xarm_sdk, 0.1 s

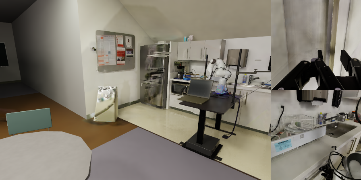R 378 390 -111, 83 -2 -56, -56 0 -83, 39. Camera -3007 -694 587, 71 67 -23, 69 -73 0
arm.set_servo_cartesian([377.9, 389.8, -111.4, -124.2, -0.9, -90.9])
arm.set_gripper_position(371)

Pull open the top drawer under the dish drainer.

arm.set_servo_cartesian([388.6, 394.4, -117.7, -124.1, 0.1, -90.7])
arm.set_gripper_position(367)
